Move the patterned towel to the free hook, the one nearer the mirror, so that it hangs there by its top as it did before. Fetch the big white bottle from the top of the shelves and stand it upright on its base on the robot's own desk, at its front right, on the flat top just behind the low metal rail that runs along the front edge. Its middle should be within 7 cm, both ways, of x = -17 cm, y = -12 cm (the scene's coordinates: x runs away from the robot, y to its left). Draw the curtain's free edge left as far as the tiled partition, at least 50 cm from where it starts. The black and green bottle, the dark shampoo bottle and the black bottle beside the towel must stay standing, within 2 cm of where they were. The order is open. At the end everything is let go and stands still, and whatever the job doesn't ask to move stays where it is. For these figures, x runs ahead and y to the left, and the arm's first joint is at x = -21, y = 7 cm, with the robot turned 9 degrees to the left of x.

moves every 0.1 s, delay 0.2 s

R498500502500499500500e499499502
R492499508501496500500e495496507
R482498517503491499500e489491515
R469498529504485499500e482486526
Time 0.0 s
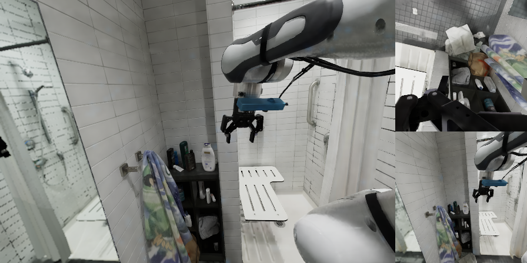C515 R532556390487599510402489486085e575499269

R456498539505479499500e475481539
R444500549505474500500e468477551
R433503557505470501500e464476563
R424507562505466503500e463478572
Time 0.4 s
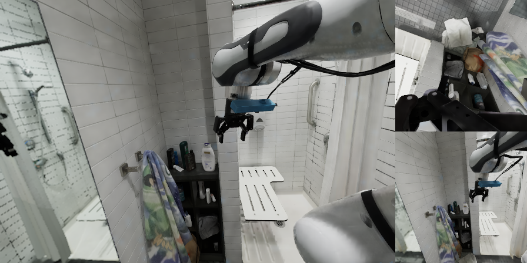C515 R521556398487598514406492467085e571496276

R415511564506463505500e464482580
R408514563506462507500e467487585
R403516560507461510500e471494588
R400515556507462513500e475500589
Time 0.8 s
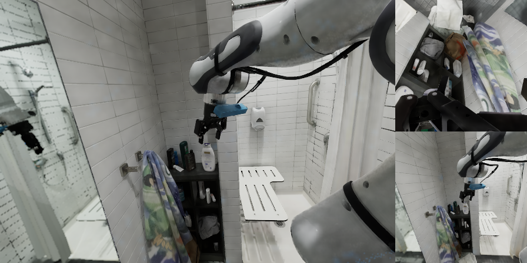C515 R501559412480597516421494439085e563491291

R401512553508463516500e480506589
R405508549508466519500e485512586
R411503546509470521500e489517581
R418498542509474521500e492520575
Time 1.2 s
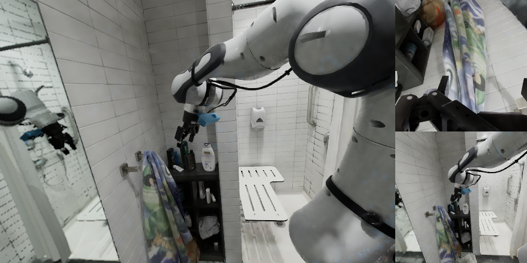C515 R472565427463592513451493413085e556491315

R427492539509478522500e497522568
R438485536509482522500e501522560
R452483533508486520500e503521550
R464483527506490516500e504518539
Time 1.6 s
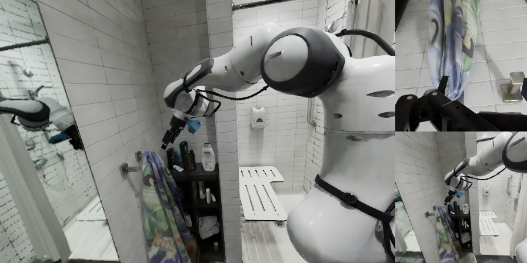C515 R449568438444582510477496403085e553495334

R475485519504493512500e503513528
R484487512502496508500e502508517
R490489507501498506500
R494490503501498504500
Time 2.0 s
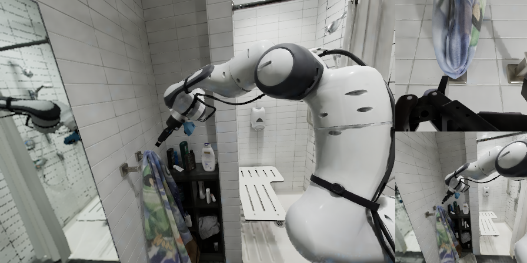C515 R440566445433574508487499401085e554500345

R495491502501499503500
R495492502501499503500
R496493502501499503500
R497494502
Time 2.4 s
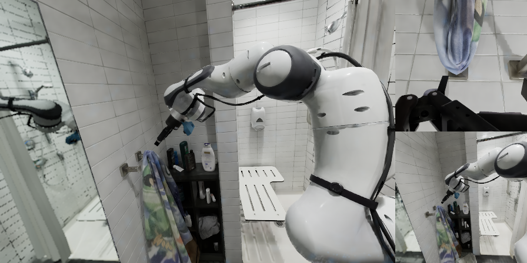C515 R439564446431572508487500401085e554501347

R499497502
hold
hold
hold
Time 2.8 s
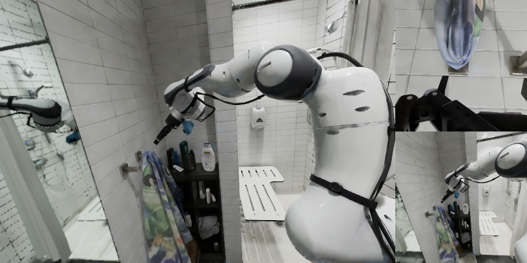C515 R438563446430571509488500401085e554501347

hold
hold
hold
hold
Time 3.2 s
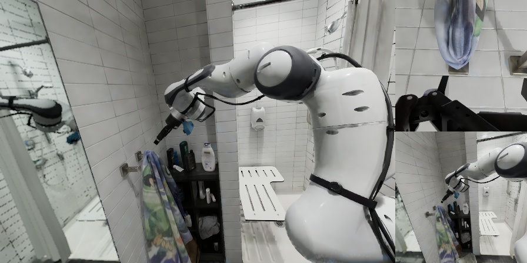C515 R438563446430570508488500401085e554501348

R492511507
R485521514
R480528518
R475535521
R473538524
R475533522
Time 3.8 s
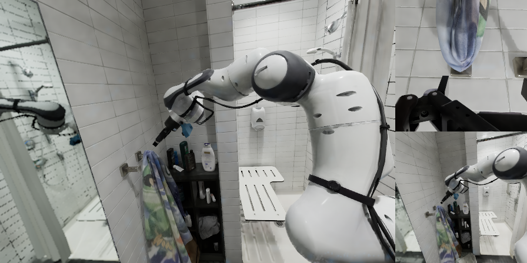C515 R435567449429569508488500401085e553504352

R475530518
R477525514
R480521510
R485515507500501497500
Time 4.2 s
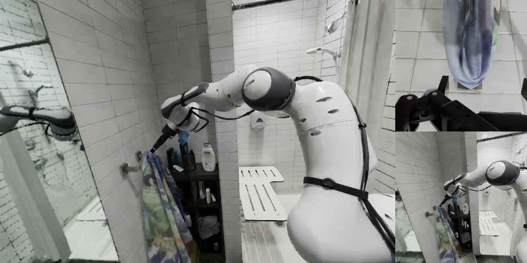C515 R428577454428569507489499401085e550511361

R487512505500501497500
R489510505500501497500
R490510504500502497500
R491510503500502496500
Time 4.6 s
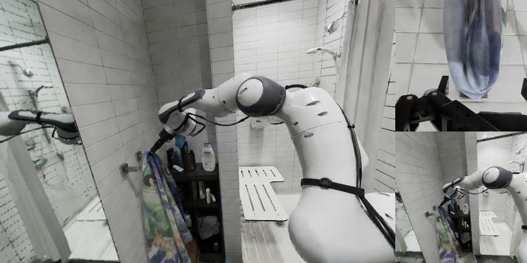C515 R423582456427568507490499401085e547516364

R491511503500502496500
R491511503501501496500
R491510503501501497500
R493509503501501497500
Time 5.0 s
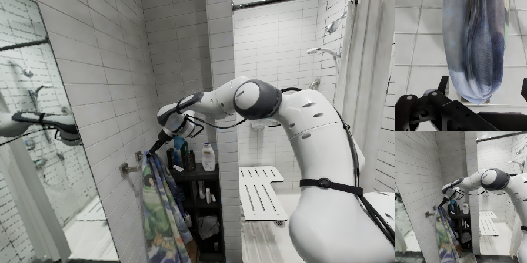C515 R421584456428569506490498401085e545518366

R496507503501501497500
R497505503501501496500
R498503502501501496500
R498503501501501496500
